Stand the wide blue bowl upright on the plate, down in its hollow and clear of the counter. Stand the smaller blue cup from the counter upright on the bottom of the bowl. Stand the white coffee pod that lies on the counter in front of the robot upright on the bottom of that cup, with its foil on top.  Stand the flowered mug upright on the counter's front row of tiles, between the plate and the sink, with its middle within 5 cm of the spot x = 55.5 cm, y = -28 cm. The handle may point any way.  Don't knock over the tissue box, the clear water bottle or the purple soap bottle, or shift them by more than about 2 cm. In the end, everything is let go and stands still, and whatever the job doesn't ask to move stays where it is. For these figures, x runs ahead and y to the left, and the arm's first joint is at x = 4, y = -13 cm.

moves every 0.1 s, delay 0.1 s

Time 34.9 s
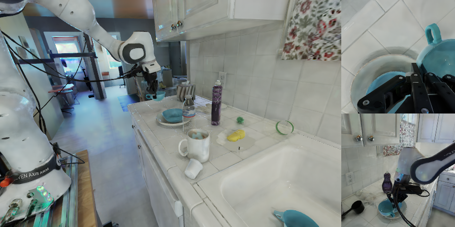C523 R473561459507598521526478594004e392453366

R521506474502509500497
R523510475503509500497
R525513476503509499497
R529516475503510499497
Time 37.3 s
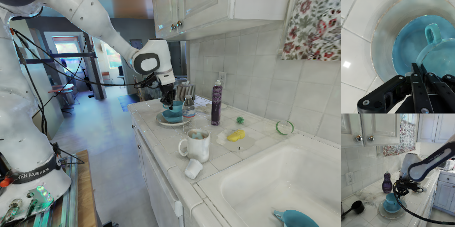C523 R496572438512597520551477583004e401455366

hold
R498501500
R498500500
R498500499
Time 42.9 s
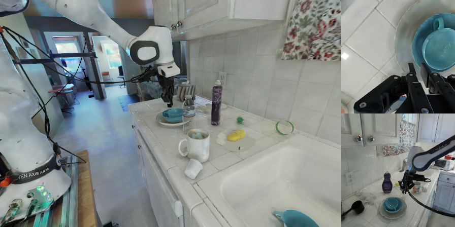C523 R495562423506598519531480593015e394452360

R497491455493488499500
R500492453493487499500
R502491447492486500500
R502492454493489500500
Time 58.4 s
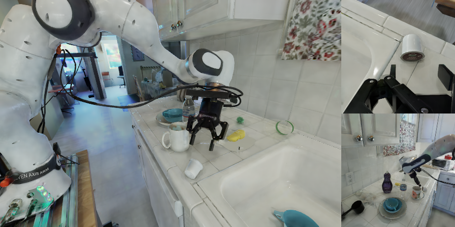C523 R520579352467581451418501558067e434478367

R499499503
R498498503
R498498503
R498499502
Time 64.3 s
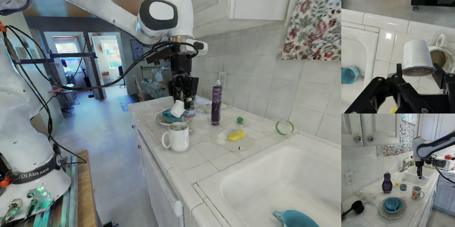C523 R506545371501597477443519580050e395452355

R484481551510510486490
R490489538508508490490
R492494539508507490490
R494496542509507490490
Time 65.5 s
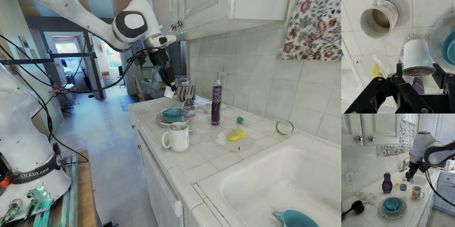C523 R500540410533594494469517594050e379450354

R505519539506508488490
R504518533505507491490
R506522534505507491490
R509525535506507490490
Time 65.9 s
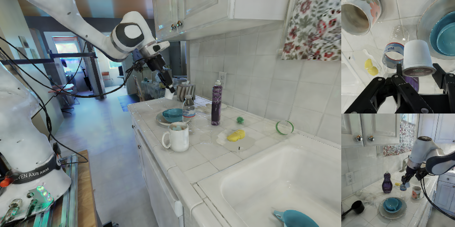C523 R499544420544590497478515596050e380450356

R511529538507508488490
R510526531505506491490
R511528530506507492490
R514529530506507491490
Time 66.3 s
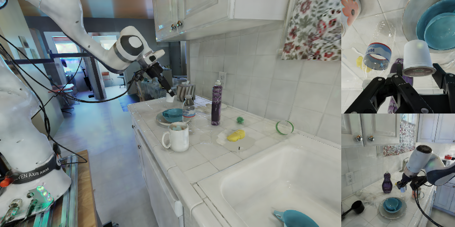C523 R499551430553585498485511598050e385451359

R516530532507508489490
R516527529506507491490
R517525529506506492490
R518521526506506493490
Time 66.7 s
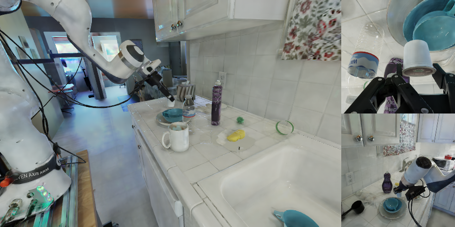C523 R500560437562579498493508599050e391452363

R518518525505505494490
R516516523504504495490
R514513520503504495490
R514511517502504496490
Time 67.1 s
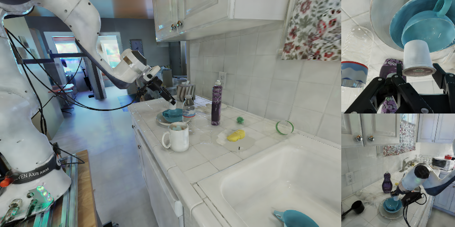C523 R501565442566575500497503600050e397454366

R513509514501504496490
R514507512501504496490
R514507511500504496490
R513507510500504496490
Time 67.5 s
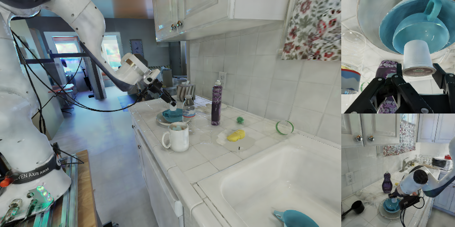C523 R502568445568573501499500600050e400456369

R513506508500503496490
R512504507499503497490
R512502505499502498490
R512500504499502498490
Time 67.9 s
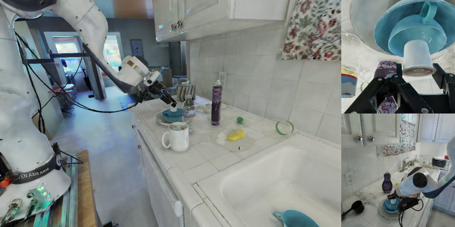C523 R502570447570572501500499600050e402457370

R511499503499502498490
R511500503499502498490
R509501503
R506501503
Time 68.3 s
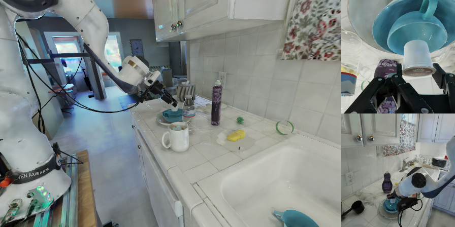C523 R504569447571571500501499600050e402457370

R504501502
R502500500
hold
R499499498
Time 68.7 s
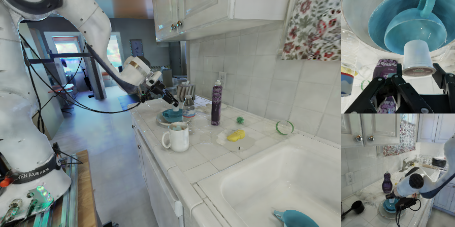C523 R505570448571571499502500600050e404458371

R499499498
R499499498
R499499498
R499499498
R499499498
R498499498
R498499499
R498499499
R499509499500500503490
R500517499500500505490
R500520500500500506490
R500524501500500506490
R500525503500499506490
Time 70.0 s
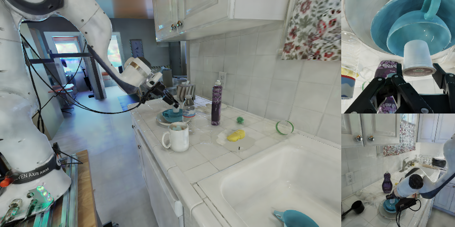C523 R505572447570571498502500600050e405458372

R500523505501499505490
R501520506501499505490
R502516507502499504490
R503514508502499503490
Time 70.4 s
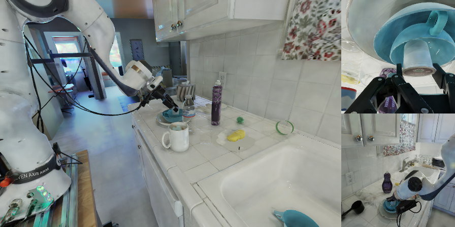C523 R505577446568573497503502600050e407460373

R503514508502499503490
R503515509503499502490
R503514509503499502490
R504511509503499502490
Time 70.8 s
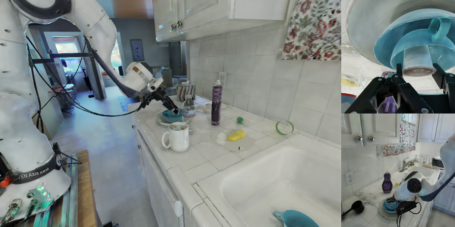C523 R504580445567574496503502600050e408460373

R504508509502498502490
R504506510502498502490
R503505510502498502490
R503505509502498502490
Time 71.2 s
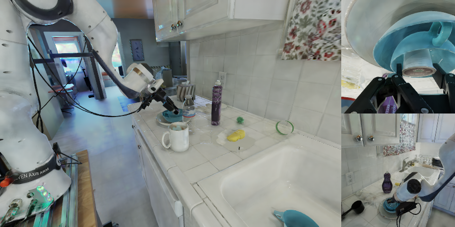C523 R505581446567574496503502600050e409461374

R502505508
R502505505
R501503503
hold
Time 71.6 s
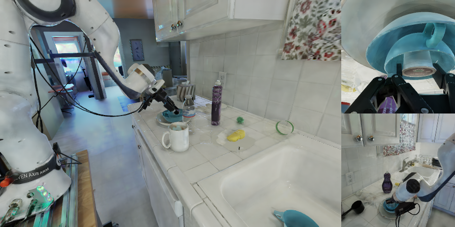C523 R505582448566575498502500600050e410462374

hold
R499498499
R499498499
R499499499
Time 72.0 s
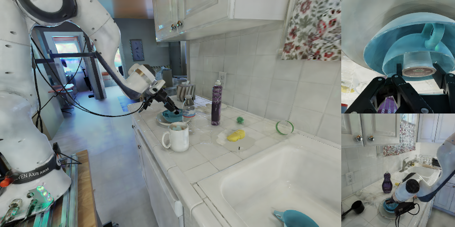C523 R506583448566575499501500600050e411462375

R499499498
R499499498
R499499498
R499499499
R498499499
R498498499500500500514
R498498499500500500509
R495491499500500500509
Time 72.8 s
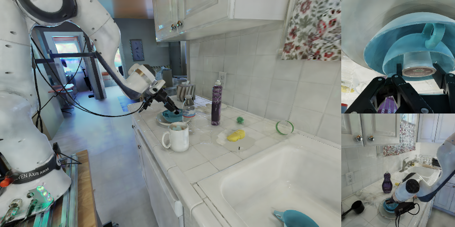C523 R506583448566575499501501600053e411462375

R492484499
R486473499
R481465498
R475455496
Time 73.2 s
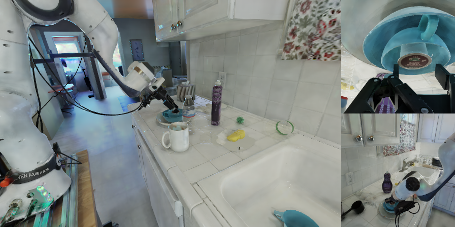C523 R505578449566575499501500600059e408460374

R470448495
R467442493
R465440491
R473457488497502499500
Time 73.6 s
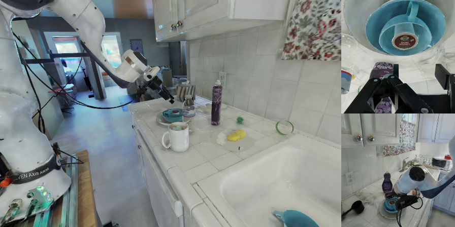C523 R499563451565576502500497600059e398455369

R481476486497502499500
R488494486496502499500
R494504488496503500500
R496507490496503501500
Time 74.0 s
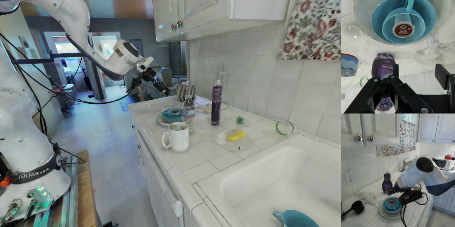C523 R493553450566575503499497600059e389452365

R498505492497502500500
R498503495
R499502497
hold
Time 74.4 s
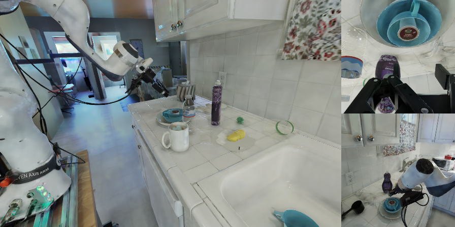C523 R493555448566575500501500600059e389452365

hold
R502499499
R502499500
hold
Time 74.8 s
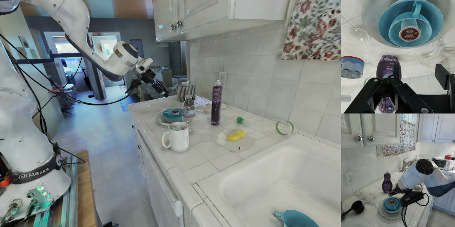C523 R493555448566575499501500600059e389452365

hold
hold
hold
hold
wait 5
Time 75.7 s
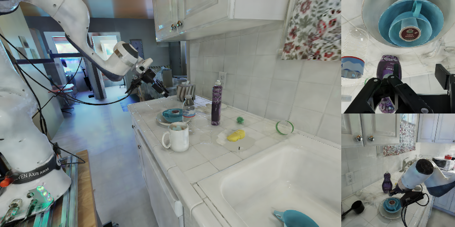C523 R493555448566575499501500600059e389452365

hold
hold
hold
hold
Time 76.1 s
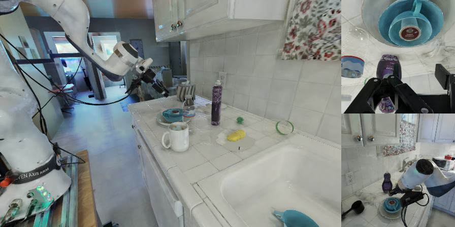C523 R493555448566575499501500600059e389452365

hold
hold
hold
hold
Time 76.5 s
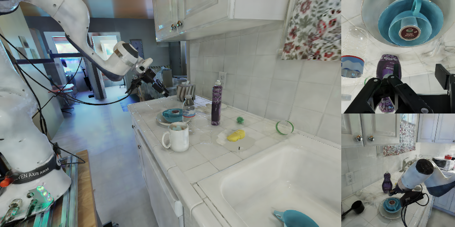C523 R493555448566575499501500600059e389452365

done
